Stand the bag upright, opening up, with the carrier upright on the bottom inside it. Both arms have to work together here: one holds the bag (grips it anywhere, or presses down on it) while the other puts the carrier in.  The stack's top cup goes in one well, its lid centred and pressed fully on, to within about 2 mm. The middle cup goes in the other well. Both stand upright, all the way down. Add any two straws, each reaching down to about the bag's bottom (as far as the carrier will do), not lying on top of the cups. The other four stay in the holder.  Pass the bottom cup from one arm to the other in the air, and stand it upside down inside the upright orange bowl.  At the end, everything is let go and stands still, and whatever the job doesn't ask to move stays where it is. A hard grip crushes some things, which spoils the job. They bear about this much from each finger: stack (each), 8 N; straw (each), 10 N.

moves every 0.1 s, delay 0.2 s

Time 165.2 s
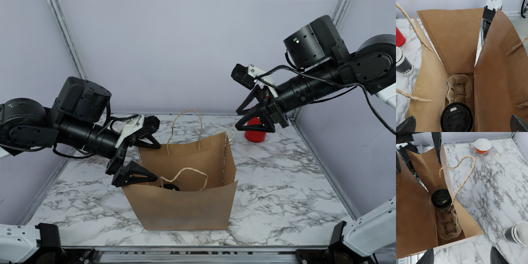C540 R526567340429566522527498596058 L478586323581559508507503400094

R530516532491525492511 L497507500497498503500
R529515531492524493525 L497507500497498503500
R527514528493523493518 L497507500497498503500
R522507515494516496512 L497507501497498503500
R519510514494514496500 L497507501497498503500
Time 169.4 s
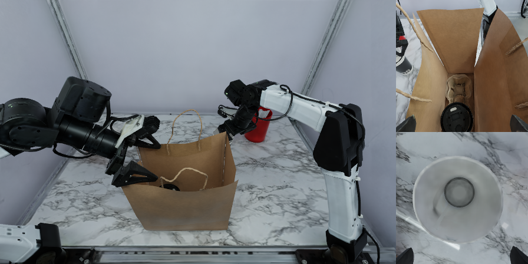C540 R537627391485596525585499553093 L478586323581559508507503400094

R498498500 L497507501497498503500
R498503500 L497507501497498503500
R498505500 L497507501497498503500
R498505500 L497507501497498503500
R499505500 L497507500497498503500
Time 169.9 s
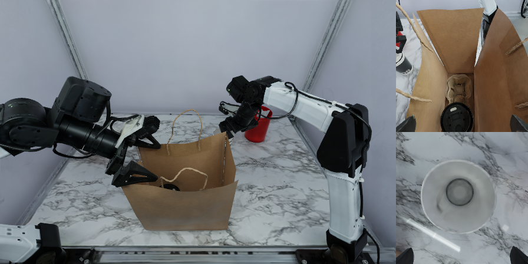C540 R537624391484595527585500553093 L478586323581559508507503400094

R499504500 L497507500497498503500
R499504500 L497507500497498503500
R499504500 L497507501497498503500
R499504500 L497507501497498503500
R500504500 L497507501497498503500
R500504501 L497507501497498503500
R500504501 L497507500497498503500
R500504500 L497507500497498503500
R500504500 L497507500497498503500
R500504500 L497507501497498503500
R500504500 L497507501497498503500
R501504499 L497507501497498503500
R498508503 L497507501497498503500
R495512507 L497507501497498503500
R489516514 L497507500497498503500
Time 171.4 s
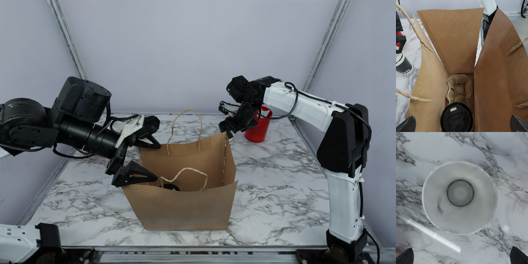C540 R537625391484595527585500553093 L478586323581559508507503400094

R487517517 L497507500497498503500
R486511520 L497507500497498503500
R488501516503500502500 L497507501497498503500
R489494515503500503500 L497507501497498503500
R490492514503500503500 L497507501497498503500
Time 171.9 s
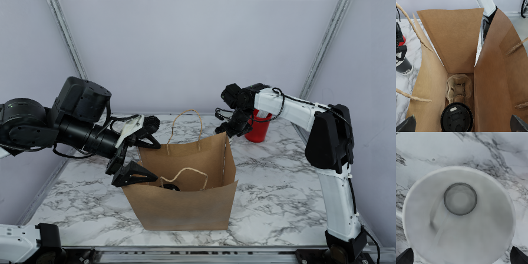C540 R534634395486596523585500553093 L478586323581559508507503400094

R490493514503500502500 L497507501497498503500
R492497511 L497507501497498503500
R494497508 L497507500497498503500
R495497507 L497507500497498503500
R495495507 L497507500497498503500
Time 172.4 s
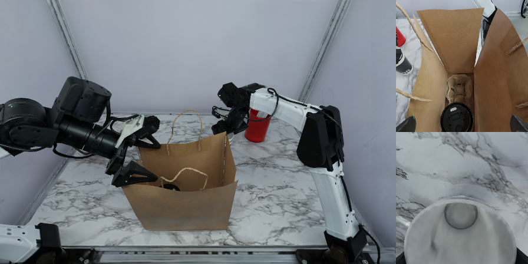C540 R531635399484595525585500553093 L478586323581559508507503400094

R495495507 L497507501497498503500
R497495504 L497507501497498503500
R498495502 L497507501497498503500
R500494500 L497507500497498503500
R500493500 L497507500497498503500
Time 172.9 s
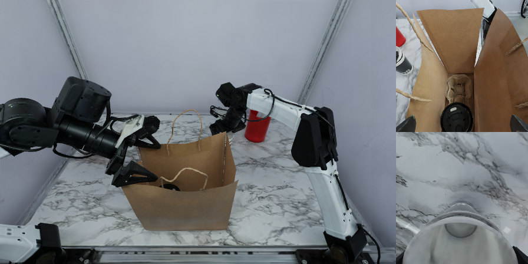C540 R530636401484595526585500553093 L478586323581559508507503400094

R499493500 L497507501497498503500
R499493500 L497507501497498503500
R499494500 L497507501497498503500
R500497499 L497507500497498503500
L497507500497498503500
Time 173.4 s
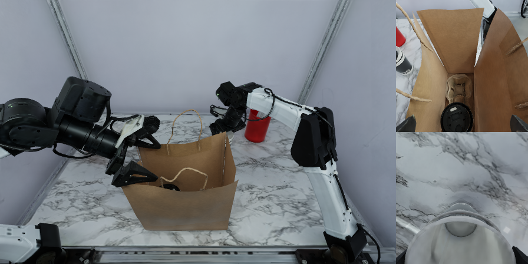C540 R530634402483595527585500553093 L478586323581559508507503400094

L497507500497498503500
L497507501497498503500
L497507501497498503500
L497507501497498503500
R499500500500500500493 L497507500497498503500
R499500500500500500493 L497507500497498503500
L497507501497498503500
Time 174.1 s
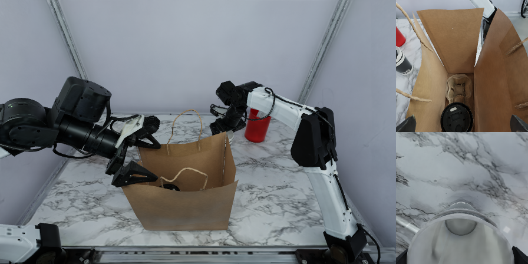C540 R530634401484595526585500553091 L479586323581559508507503400094

L497507501497498503500
L497507501497498503500
L497507500497498503500
L497507500497498503500
L497507501497498503500
L497507501497498503500
L497507501497498503500
L497507500497498503500
L497507500497498503500
L497507501497498503500
L497507501497498503500
L497507501497498503500
L497507500497498503500
R500498500 L497507500497498503500
R501496500 L497507500497498503500
R501489501 L497507501497498503500
R501484501 L497507501497498503500
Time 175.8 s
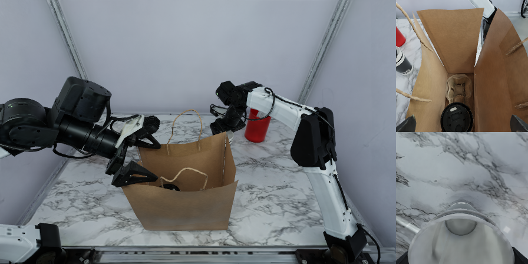C540 R530634401484595526585500553088 L479586323581559508507503400094

R501480501 L497507501497498503500
R503480499 L497507500497498503500
R504479497500500500500 L497507501497498503500
R505478495500500500500 L497507501497498503500
R507475493501500501500 L497507501497498503500
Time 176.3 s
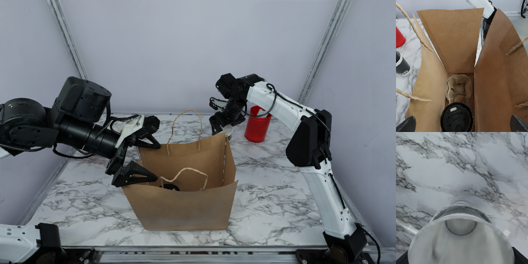C540 R528625404482594529585500553088 L479586323581559508507503400094

R506468495504500502500 L497507500497498503500
R508464491505500503500 L497507500497498503500
R511456487507500504500 L497507500497498503500
R512451486508500505500 L497507501497498503500
R511449486509500505500 L497507501497498503500
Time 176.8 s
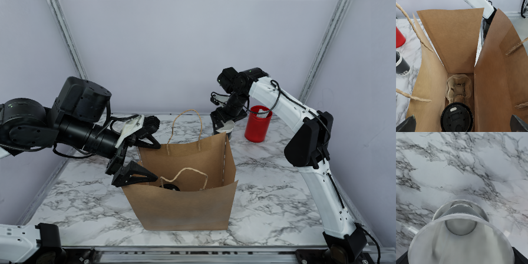C540 R529620402481594530585500553088 L479586323581559508507503400094

R507460492508500505500 L497507501497498503500
R505478496505500503500 L497507500497498503500
R503491498 L497507501497498503500
R502493499 L497507501497498503500
R502490500503500501500 L497507501497498503500
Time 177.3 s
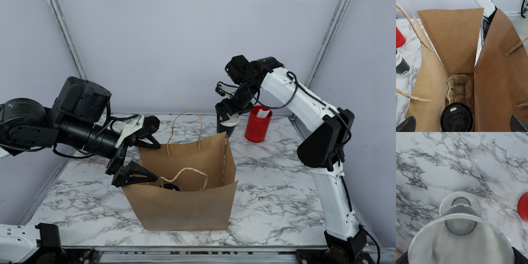C540 R532609398478591535585500553088 L479586323581559508507503400094

R502490500503500502500 L497507500497498503500
R502490500503500502500 L497507500497498503500
R502490500503500502500 L497507501497498503500
R501490501503500501500 L497507501497498503500
R501494501 L497507501497498503500
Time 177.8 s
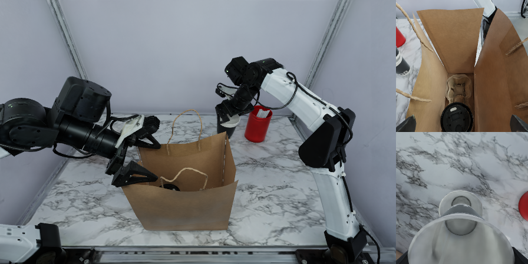C540 R532609398478591535585500553088 L479586323581559508507503400094

L497507500497498503500
L497507500497498503500
L497507501497498503500
R503492493501498501500 L497507501497498503500
R505483486503496503500 L497507501497498503500
R510466472506491506500 L497507500497498503500
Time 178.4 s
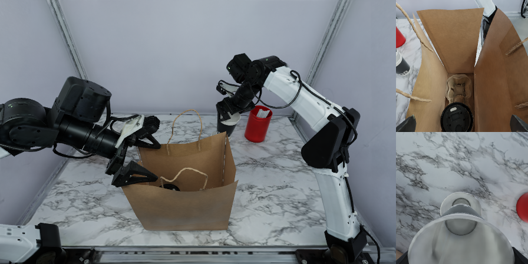C540 R532607398477590537585500553088 L479586323581559508507503400094

R512447462510488509500 L497507500497498503500
R512436456513485512500 L497507500497498503500
R510434455513483513500 L497507501497498503500
R509444456511482511500 L497507501497498503500
R506453457509481509500 L497507501497498503500
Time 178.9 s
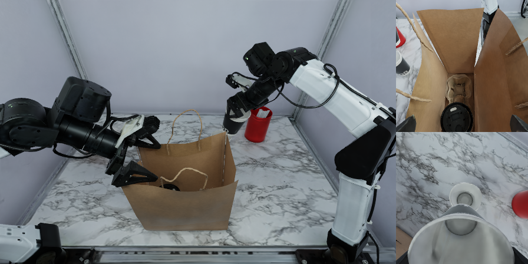C540 R538588383464582544579501561088 L479586323581559508507503400094

R505464457506480508500 L497507501497498503500
R505469455504480507500 L497507500497498503500
R504473453503479506500 L497507500497498503500
R502476451502478505500 L497507500497498503500
R500480452501477505500 L497507501497498503500
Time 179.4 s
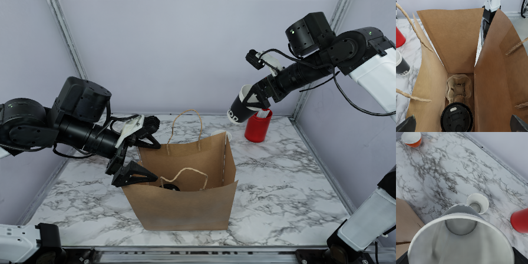C540 R542567366444569546565501576088 L479586323581559508507503400094

R498482453501477504500 L497507501497498503500
R497487464500481504500 L497507501497498503500
R495487463500480504500 L497507501497498503500
R494488460500478504500 L497507501497498503500
R494491467499482503500 L497507500497498503500
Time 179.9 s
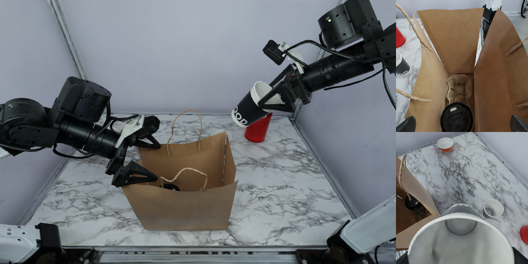C540 R543559351432564536547500589088 L479586323581559508507503400094

R492490463499480503500 L497507500497498503500
R491489459500479503500 L497507500497498503500
R482490456500476503500 L497507501497498503500
R476492456499476503500 L497507501497498503500
R466495463498478502500 L497507501497498503500
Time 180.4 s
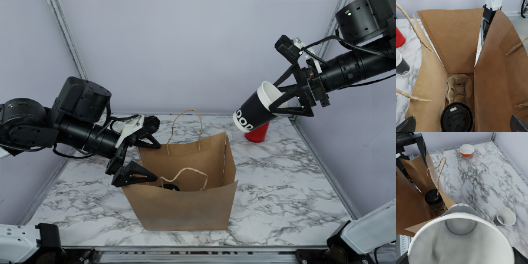C540 R542554339423560523528499596088 L479586323581559508507503400094

R458498472497482501500 L497507501497498503500
R458503483497486500500 L497507500497498503500
R454508493496490498500 L497507500497498503500
R452509501496494498500 L497507500497498503500
R447506503498495498500 L497507501497498503500
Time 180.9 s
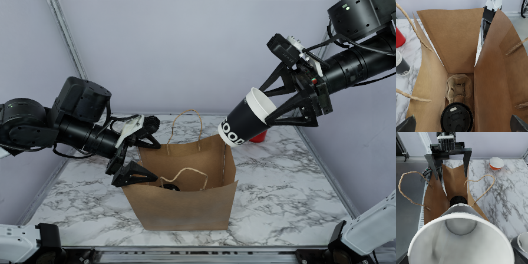C540 R530552326419559504504499600088 L479586323581559508507503400094

R460506505498498498500 L497507501497498503500
R460510505498499497500 L497507501497498503500
R460514504498499496500 L497507500497498503500
R459513502499498497500 L497507501497498503500
R460527502498499492500 L497507501497498503500
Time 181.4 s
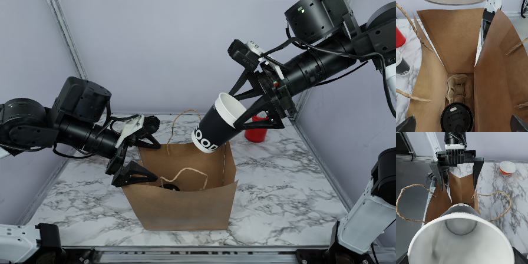C540 R516553325420560499498498600088 L479586323581559508507503400094

R466540503497500487500 L497507501497498503500
R475534503498501488500 L497507500497498503500
R482539502499502486500 L497507500497498503500
R488545501499502483500 L497507500497498503500
R492541499499502484500 L497507501497498503500
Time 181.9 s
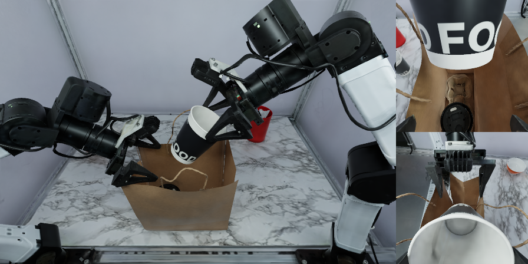C540 R504561325426567497495498600088 L479586323581559508507503400094

R493546500499502483500 L497507501497498503500
R493553502500502480500 L497507501497498503500
R494549503499502482500 L497507501497498503500
R495548502500502483500 L497507501497498503500
R497552503501501481500 L497507500497498503500
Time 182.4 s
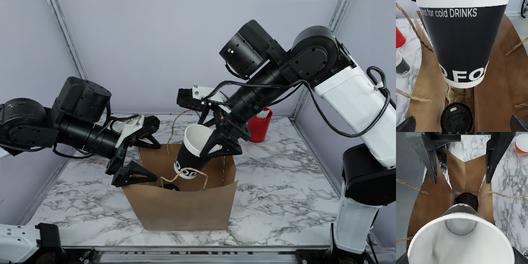C540 R503574324438579499496498600088 L479586323581559508507503400094

R497546503501501483500 L497507500497498503500
R497544503502501485500 L497507500497498503500
R498550504502501483500 L497507501497498503500
R498547504501501484500 L497507501497498503500
R499545504503500485500 L497507501497498503500
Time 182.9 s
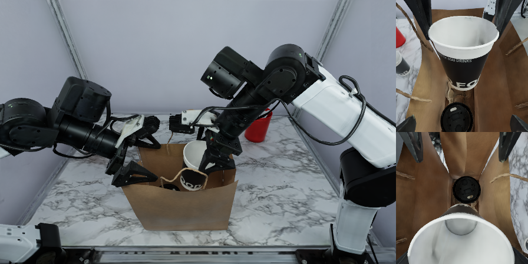C540 R504588324453588501497497600088 L479586323581559508507503400094

R499548505504500485500 L497507500497498503500
R499545504503500486500 L497507500497498503500
R500546504503500486500 L497507500497498503500
R500543504503500488500 L497507501497498503500
R501544503502500488500 L497507501497498503500
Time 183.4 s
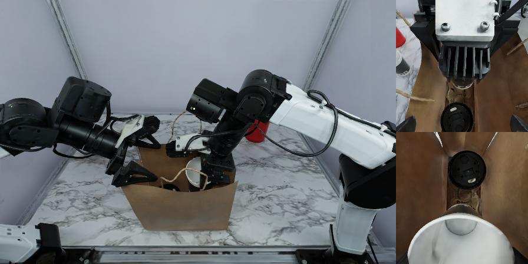C540 R505600325466594505497493600088 L479586323581559508507503400094

R501541504502500488500 L497507501497498503500
R499534505503500491500 L497507500497498503500
R499533504503500491500 L497507500496497503500
R500534503503500491500 L497507500496497503500
R500530503502500492500 L497506501496497503500
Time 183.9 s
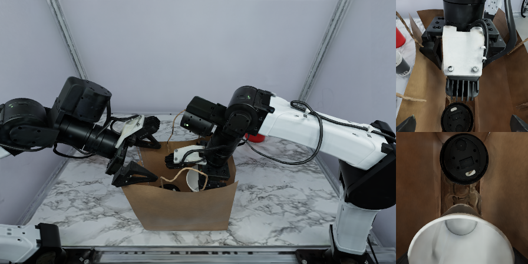C540 R506610327474596508497491600088 L479587323581559508507503400094

R500525502501500493500 L496507501496497503500
R500523502501500493500 L496507501496497503500
R500523503502500493500 L497506501496497503500
R500526504502500493500 L497506500496497503500
R500527504502500492500 L497507500496498503500
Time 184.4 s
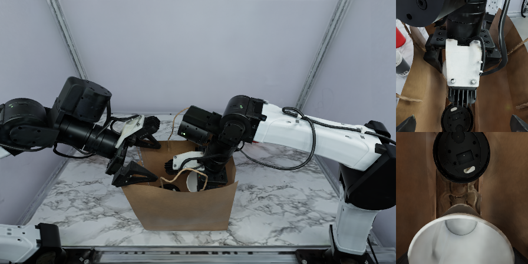C540 R506614327477597511497488599088 L479587323581559508507503400094

R500525504502500493500 L497506501496497503500
R500521503501500494500 L496507501496497503500
R500520502500500494500 L497506500496498503500
R500518501500500494500 L497506500496498503500
R501518501500500494500 L497506500496498503500
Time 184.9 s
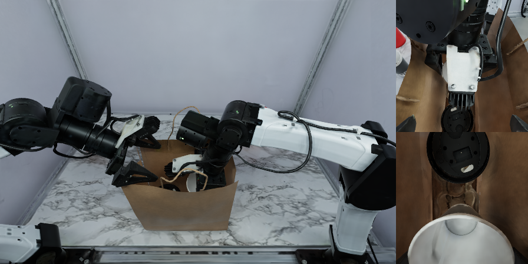C540 R506616328478597513497486599088 L479587323581559508507503400094

R501518501500500494500 L497506500496498503500
R501516501500500494500 L497506500496498503500
R501512500500500496500 L497506500496498503500
R501505500 L497507500496498503500
L497507500496498503500
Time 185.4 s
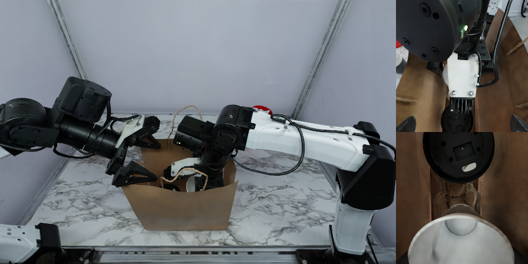C540 R505621329483598513496486599088 L479587323581559508507503400094

R501498500 L497507500496498503500
R501498500 L497506500496498503500
R501498500 L497506500496498503500
R501498500 L497506500496498503500
R501498500 L497506500496498503500
R501498500 L497506500496498503500
R501498500 L497507500496498503500
R501498500 L497506500496498503500
R501498500 L497506500496498503500
R501498500 L497506500496498503500
R501498500 L497506500496498503500
L497506500496498503500
L497506500496498503500
L497506500496498503500
L497507500496498503500
L497507500496498503500
R500501499499501500500 L497506500496498503500
R499504499 L497507500496498503500
R499504499 L497506500496498503500
R498507498498501500500 L497507500496498503500
R497510498497502500500 L497506500496498503500
R497510498497502501500 L497506500496498503500
R496508498497501501500 L497506500496498503500
R496506498 L497506500496498503500
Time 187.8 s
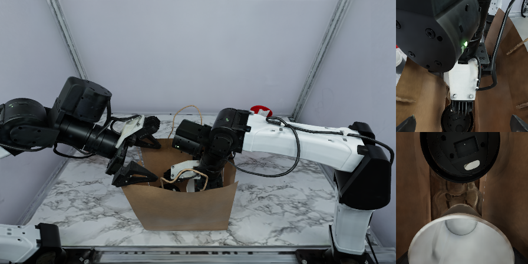C540 R506622328484598513496486599088 L479587323581559508507503400094

R496504498 L497507500496498503500
R496503498 L497506500496497503500
R496504498 L497506500496498503500
R496503498 L497507500496497503500
R496503498 L496506501496497503500
R496503498 L497507500496497503500
R497503499 L496506501496497503500
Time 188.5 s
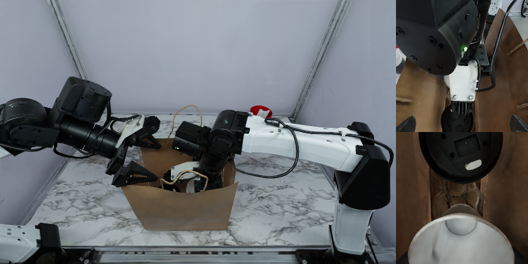C540 R505623328484598513496486599088 L479587323581559508507503400094

R497503499 L497506500496497503500
R498503500 L496506501496497503500
R499503500 L497506500496497503500
R499502500 L496506501496497503500
R500502500 L497506500496497503500
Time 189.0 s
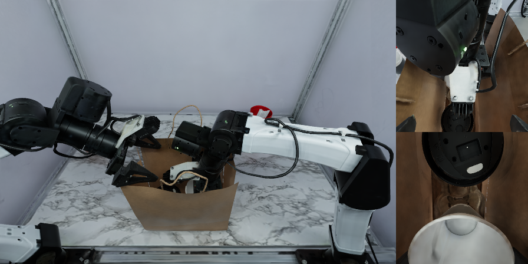C540 R505623328483598512497488599088 L479587323581559508507503400094

R500502501 L496506501496497503500
R500502501 L497506500496497503500
L496506501496497503500
L496506500496497503500
L496506501496497503500
L497506500496497503500
L497506500496497503500
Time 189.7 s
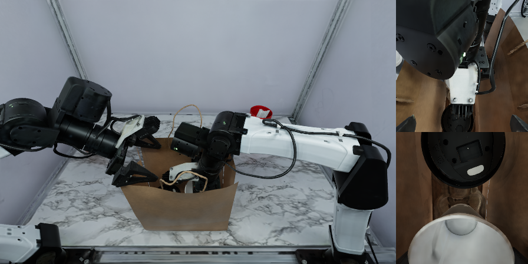C540 R504624328483598511497488599088 L479587323581559508507503400094

L496506500496497503500
L496506501496497503500
L496506501496497503500
L496506501496497503500
R501500500 L497506500496497503500
R501502500 L497506500496497503500
R501504500 L497506500496498503500
R502507501 L496506501496497503500
R502510501 L496506501496497503500
R501511501 L497506500496498503500
R500510501 L497506500496497503500
R499509501 L497506500496497503500
R499510501 L497506500496497503500
R499509501 L496506501496497503500
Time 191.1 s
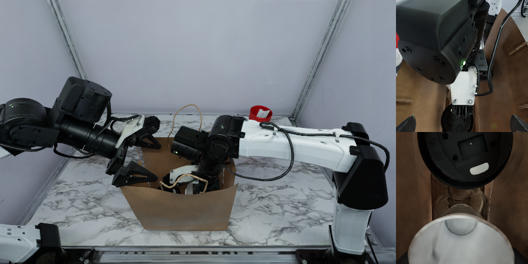C540 R505627328484598511497488599088 L479587323581559508507503400094

R499508501 L496506501496497503500
R499507501 L496506501496497503500
R499505501 L496507500496497503500
R500504501 L496506500496497503500
R500503501 L496506500496497503500
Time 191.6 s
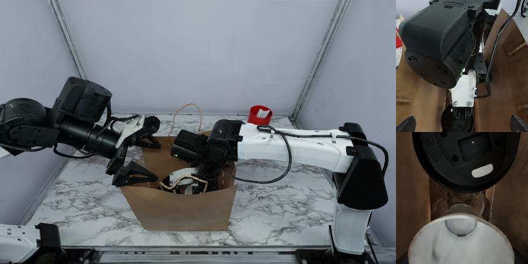C540 R504629328483598511497488599088 L479587323581559508507503400094

R500503501 L496506501496497503500
R500503500 L496506501496497503500
R500502500 L496506500496497503500
L496507500496497503500
L497506500496497503500
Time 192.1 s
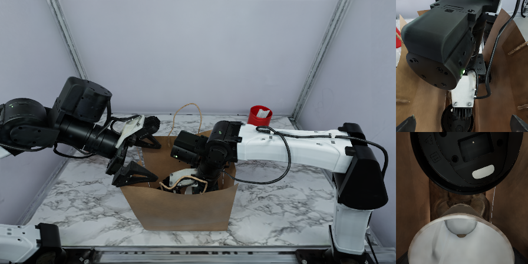C540 R504631328483598511497488599088 L479587323581559508507503400094

L496506500496497503500
L496506501496497503500
L496506501496497503500
L496506501496497503500
L497506500496497503500
L497507500496497503500
R501499500499500500506 L497506500496497503500
R501499500499500500506 L496506501496497503500
R500499500500500500505 L496506501496497503500
L496506501496497503500
L497506500496497503500
